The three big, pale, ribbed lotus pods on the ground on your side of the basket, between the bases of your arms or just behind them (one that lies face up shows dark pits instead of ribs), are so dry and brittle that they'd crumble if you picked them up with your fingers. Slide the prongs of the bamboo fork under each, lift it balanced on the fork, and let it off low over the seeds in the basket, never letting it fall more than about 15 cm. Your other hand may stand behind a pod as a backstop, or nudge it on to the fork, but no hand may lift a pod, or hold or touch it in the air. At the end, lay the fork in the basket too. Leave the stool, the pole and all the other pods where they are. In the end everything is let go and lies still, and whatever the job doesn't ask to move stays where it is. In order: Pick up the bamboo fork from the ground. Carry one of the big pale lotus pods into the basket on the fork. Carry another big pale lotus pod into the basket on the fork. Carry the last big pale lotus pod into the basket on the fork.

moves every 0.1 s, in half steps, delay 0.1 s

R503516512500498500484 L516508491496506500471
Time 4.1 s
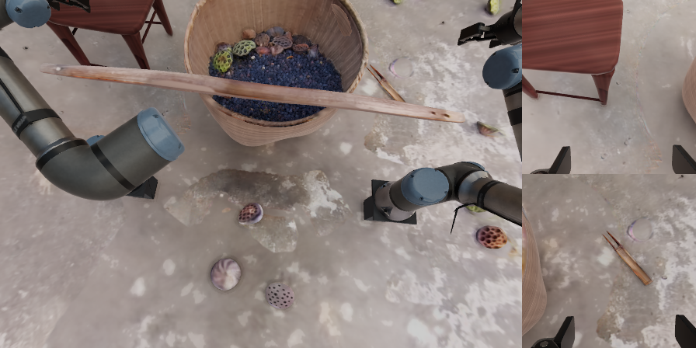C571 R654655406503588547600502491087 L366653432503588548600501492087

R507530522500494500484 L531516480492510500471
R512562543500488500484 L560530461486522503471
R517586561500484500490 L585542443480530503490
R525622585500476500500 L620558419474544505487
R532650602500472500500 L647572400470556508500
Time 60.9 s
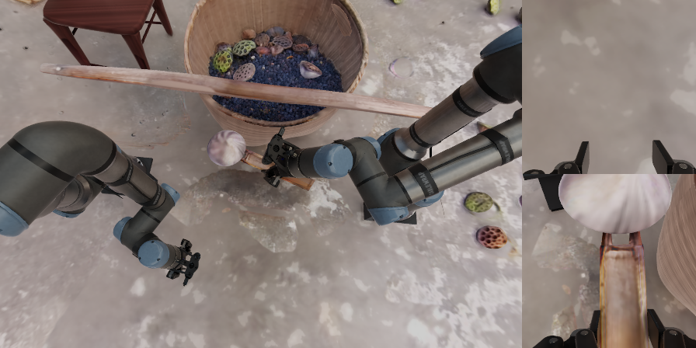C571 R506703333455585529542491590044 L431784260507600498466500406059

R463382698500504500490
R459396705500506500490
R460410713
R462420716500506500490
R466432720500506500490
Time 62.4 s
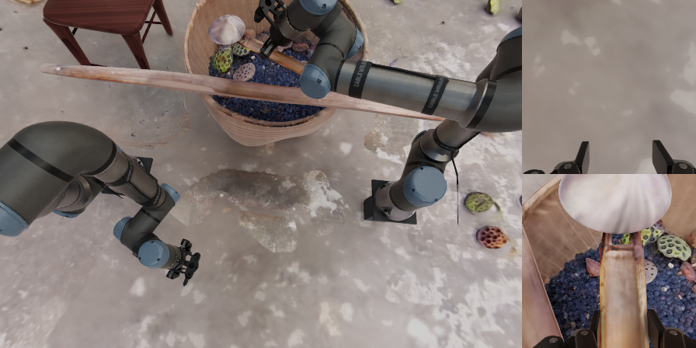C571 R505681424462587532553492584044 L431784260507600498466500406059

R643616582491518488490
R648624562491518488490
R649630550491516486490
R646636538489516485490
R642640530487514485490
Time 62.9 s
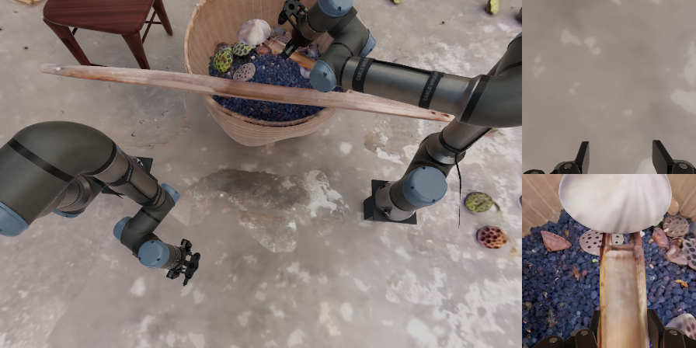C571 R527698436470590532560492580044 L431784260507600498466500406059

R628644525483514481490
R615648522481512477490
R583642519474510471490
R557636519470506466490
R527606519466504462490
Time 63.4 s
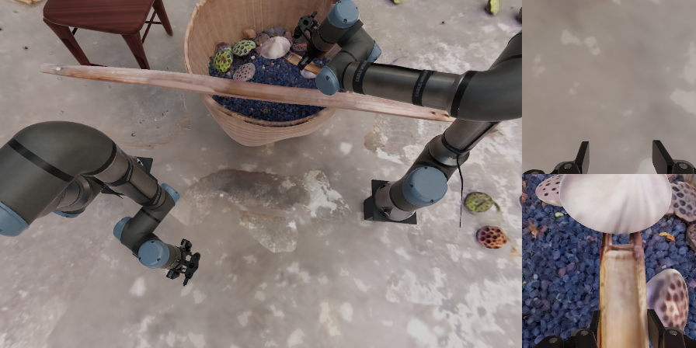C571 R545720440482595525564492576044 L431784260507600498466500406059

R503576522464502460490
R487534525462502458490
R476500529460500456490
R473480527464500460490
R473468526468500466490
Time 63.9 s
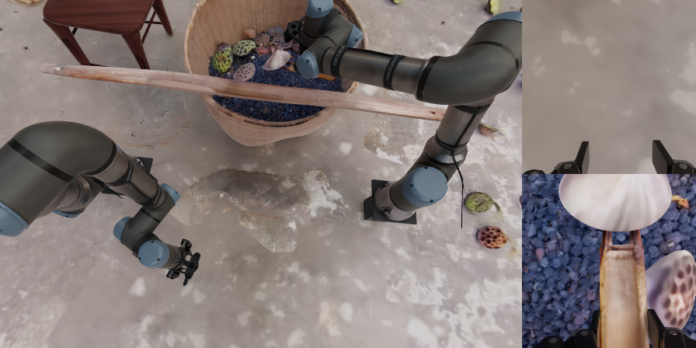C571 R545729444503600507564493577044 L431784260507600498466500406059

R481474517477500475490
R489482511485500485490
R492490506492500492490
R496496502
hold
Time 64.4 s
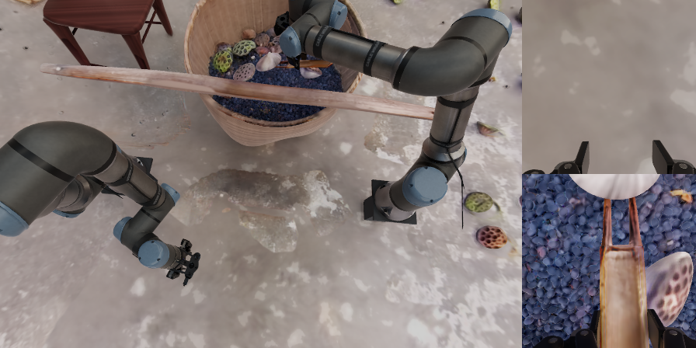C571 R543726447515599495563494577044 L431784260507600498466500406059

hold
hold
hold
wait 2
R517496485
R534490470500500498490
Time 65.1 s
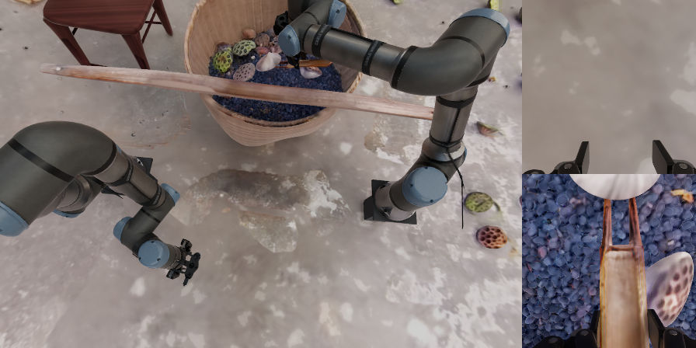C571 R542726447515599495563494577044 L431784260507600498466500406059

R567474442500498498490
R592458421500494498490
R595448413500490500490
R589440413500484502490
R561436414502478506490
